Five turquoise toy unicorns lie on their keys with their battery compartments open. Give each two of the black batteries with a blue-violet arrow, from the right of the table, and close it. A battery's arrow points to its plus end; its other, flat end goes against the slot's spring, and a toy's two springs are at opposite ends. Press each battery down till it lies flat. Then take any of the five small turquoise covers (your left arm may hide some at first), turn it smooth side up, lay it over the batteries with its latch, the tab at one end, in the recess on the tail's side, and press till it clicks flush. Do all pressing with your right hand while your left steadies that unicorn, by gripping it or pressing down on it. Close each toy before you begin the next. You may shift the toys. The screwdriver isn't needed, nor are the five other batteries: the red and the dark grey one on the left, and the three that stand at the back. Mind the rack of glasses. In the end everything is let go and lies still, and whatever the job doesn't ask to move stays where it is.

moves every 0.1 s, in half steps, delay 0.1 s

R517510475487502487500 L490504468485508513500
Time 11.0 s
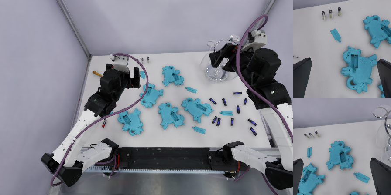C561 R568627371481516597594531513088 L471650370523526594597497477088

R534520452473504473500 L479510437469514526500
R556514419464506458500 L467492401460522534500
R573496396463506448500 L460472382458528536500
R586494382461508440500 L456468368456532534500
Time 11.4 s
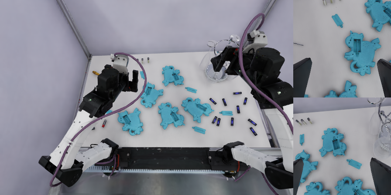C561 R571628364483528594597524511088 L468648362525538589596503472088

R594500373455506434500 L455476362452536534500
R589506386457506438500 L460486374454534532500
R581510396459504442500 L460486386457530528500
R566510419470502453500 L468490413467522522500
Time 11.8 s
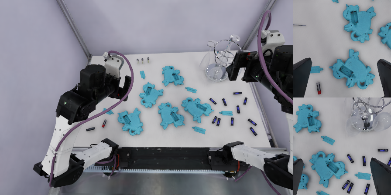C561 R581623349493544590600501507088 L463638345532554578590508457088

R555500437480502465500 L475486435477516515500
R538496460489502477500 L482492459486510509500
R527494477495504484500 L487496473492508504500
R519496489497504488500 L491500484496504502500
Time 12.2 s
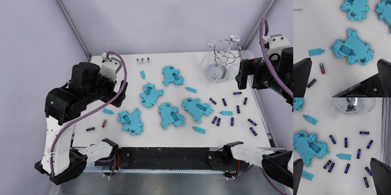C561 R587623341499553585599488508088 L460636337533564569586509450088

R516494493500504490500 L496496490
R514490495502504492500 L500492494
R514488495504504494500 L500490496
R510488498504502496500 L500490498
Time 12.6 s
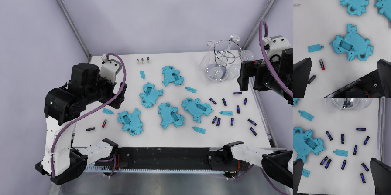C561 R589624339502555584599486507088 L459637336533566567586509449088

R506494498 L500492498
R502496502
hold
hold
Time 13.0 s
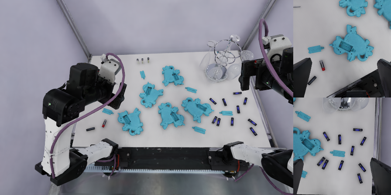C561 R589623340503554584598484507088 L459636335534565568585509448088

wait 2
L526500507499510486500
L553502511501518472500
L575516518498526458500
L589532524496532452500
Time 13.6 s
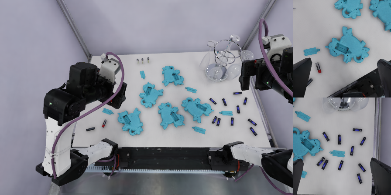C561 R589623340503554584598483507088 L461637336539565566584504446088

L589538524496532450500
L587538524496530450500
L573540520496524458500
L557544515494518466500
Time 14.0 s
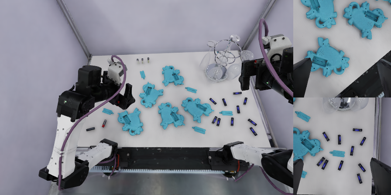C561 R589623340503554584598483507088 L471647338558559556576484437088

L539524512497512476500
L526506509501508484500
L518492507503504488500
L514496505502504492500
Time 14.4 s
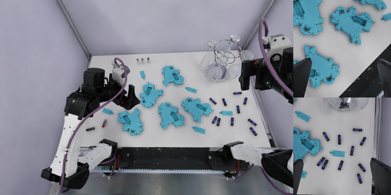C561 R589623340503554584598483507088 L475651339566555551571476434088

L510500502500502494500
L510504502
L508504502
L506504500
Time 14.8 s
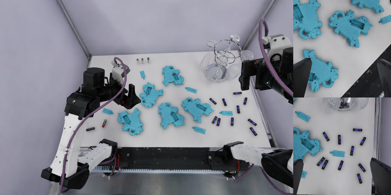C561 R589623340503554584598483507088 L476651340568553551570475433088

hold
hold
hold
hold
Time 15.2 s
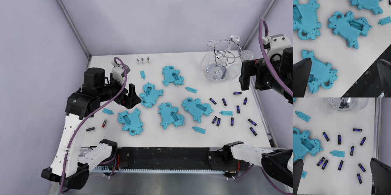C561 R589623340503554584598484507088 L477651340568552551570474434088

R504522502496500500500 L515502517512502503500
R508542506492502500500 L532504533524502507500
R518584507482506499500 L562516543539508512500
R523608511476508499500 L577522554549510516500
R531636515468512500460 L599534561557512515460
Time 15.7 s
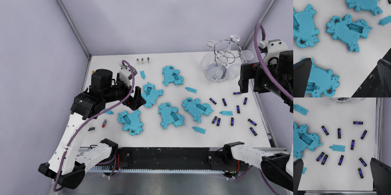C561 R592631339506560580599484504088 L484654340571550549564481426088

R535652518464514502460 L613538569565514515460
R539664520464516504460 L626546572569518515460
R539666520464516506486 L632546572573520512460
R541666520466516510491 L632544572573518510464
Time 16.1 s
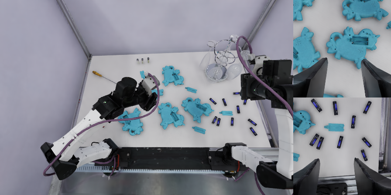C561 R598656339513577562599486497041 L503666344575546547551504414037

R541664522469518512500 L631538568574518506480
R543668522467518514500 L635532565576520502500
R543674524467520516500 L635534563574520500500
R541678520467520520500 L635538560574518500500
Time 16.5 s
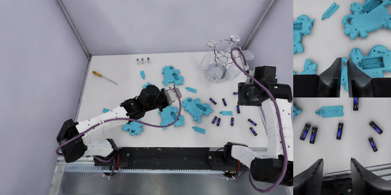C561 R605682340515589542599490486036 L524682349580540545535530411008

R541680514467522522500 L635538556572518498500
R530664509471520521500 L625546550568518495500
R522648505473518519500 L614552548564516493500
R508614496481512515500 L588548542556512491500
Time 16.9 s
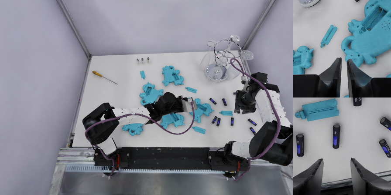C561 R612709341509597520597496475036 L544699354584534542520553418008

R499592488485510511500 L570542535550510490500
R495556484490506506500 L545530526536506490500
R493532484494504504500 L529530523526502493500
R493518484496504504500 L519508517518500493500
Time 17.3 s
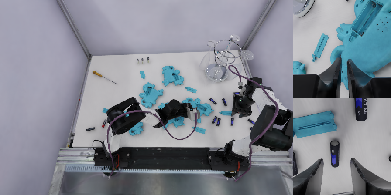C561 R613721341505599513596499472036 L551715357586530541513565426008

R493516482494504504500 L513490513514498493500
R491516478494504504500 L511478511512498493500
R491516476492504504500 L508476510510498494500
R491514476492502504500 L506482510508498496500
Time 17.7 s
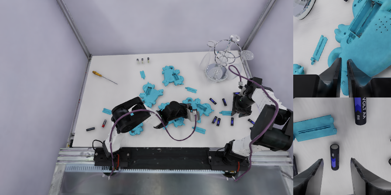C561 R614722341505599514596499471036 L552717358587527542514568428008

R493506486 L506486508506496498500
R496502492 L504490508506496498500
R496502494 L504492508
R498500494 L504492508
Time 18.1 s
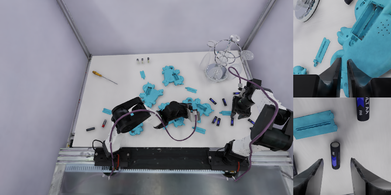C561 R613723340504599513596500470036 L553715358587525542514569429008

R498500494 L502496508
R498500494 L502498506
R498500494
R498500496
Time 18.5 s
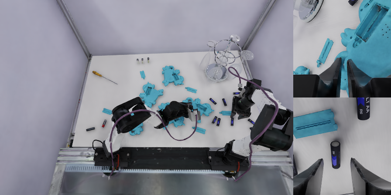C561 R613723340504599512596500470036 L553715359587524544516570430008

hold
hold
hold
hold
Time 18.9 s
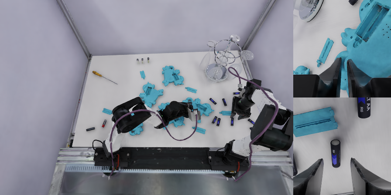C561 R613723339504599511596500470036 L553715359587524544516570430008

R498510500 L498512502498502502500
R496520500 L494522506496504506500
R496528500 L494530504494502506500
R500530508 L494532502494502508500
R505526516508500496500 L488548495491502514500
R505522520508500496500 L480564491487502519500
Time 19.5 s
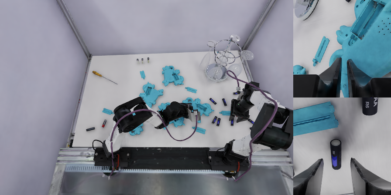C561 R611727336502600508595500470036 L553718359586526543514570430008

R505516522508500496500 L471578485483502525500
R505512522508500498500 L465590482479502529500
R505508520508500498500 L465582482481502527500
R503504516508500498500 L465580482481502525500
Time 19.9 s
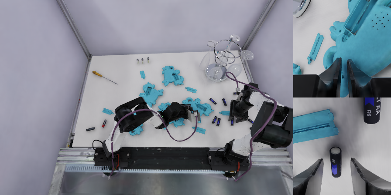C561 R612729337503600508595500470036 L553720358585529543512569429008

R503502516506500496500 L465580482481502525500
R503502514506500498500 L465580482481502525500
R505500516506500498500 L467580482481502525500
R503500516506500498500 L465580482481502525500
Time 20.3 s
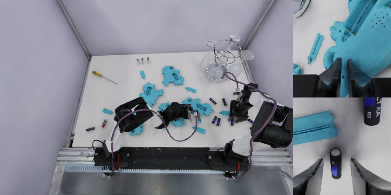C561 R612730337503600509595500470036 L553720358585529543512569429008

R503500514506500498500 L467580482481502525500
R502500510 L467578482481502525500
R500500506 L467578482481502525500
L467578482481502525500
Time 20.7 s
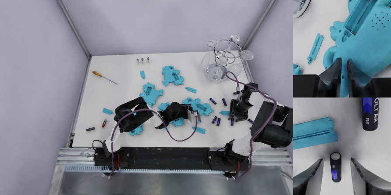C561 R612730339504599511595500470036 L553720358585529543512569429008

L467578482481502525500
L467578482481502525500
L467578484481502525500
L467576484481502525500
L467576484481502525500
